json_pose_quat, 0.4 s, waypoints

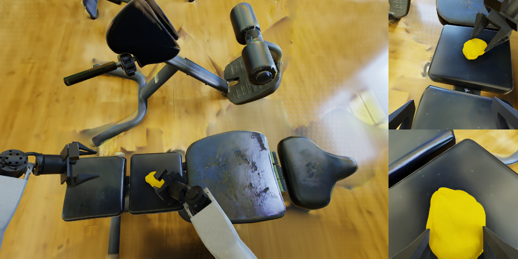R 569 159 25, 41 66 -63, 82 -57 -7, 52. L 594 361 171, 21 -73 -65, -96 -27 0, 82. Base. Camera 378 58 860, 45 -4 -89, -1 -100 4
{"right": {"position": [0.569, 0.159, 0.025], "rotation": [0.227, -0.807, -0.402, -0.368], "gripper": 0.052}, "left": {"position": [0.594, 0.361, 0.171], "rotation": [0.253, 0.724, -0.548, 0.333], "gripper": 0.082}, "base": [0.000, 0.000, 0.000]}

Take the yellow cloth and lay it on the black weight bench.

{"right": {"position": [0.571, 0.166, 0.022], "rotation": [0.229, -0.806, -0.401, -0.371], "gripper": 0.047}, "left": {"rotation": [0.252, 0.724, -0.548, 0.334], "gripper": 0.083}}
